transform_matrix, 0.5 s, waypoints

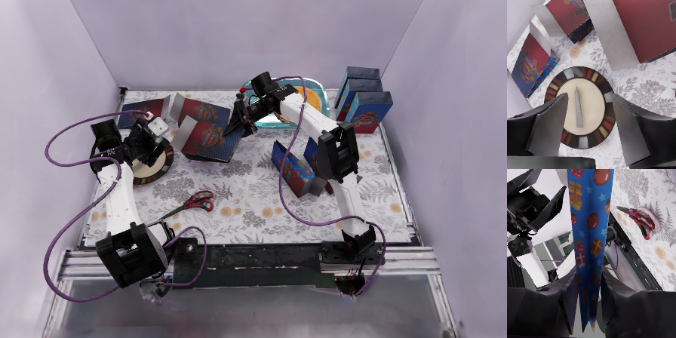R 322 111 206, -29 87 -40, -6 -43 -90, 23. L 283 341 198, 76 -37 -54, -60 -71 -36, 58. Camera -220 27 942, 49 0 -87, 2 -100 1
right matrix: 0.954 -0.055 -0.293 0.322 0.241 -0.434 0.868 0.111 -0.175 -0.899 -0.401 0.206; gripper: 0.023
left matrix: 0.249 -0.602 0.759 0.283 -0.600 -0.711 -0.367 0.341 0.761 -0.364 -0.538 0.198; gripper: 0.058

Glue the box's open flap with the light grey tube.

right matrix: 0.947 0.168 -0.275 0.330 0.321 -0.406 0.856 0.109 0.032 -0.898 -0.439 0.190; gripper: 0.000
left matrix: 0.389 -0.606 0.694 0.307 -0.495 -0.773 -0.398 0.387 0.777 -0.189 -0.600 0.173
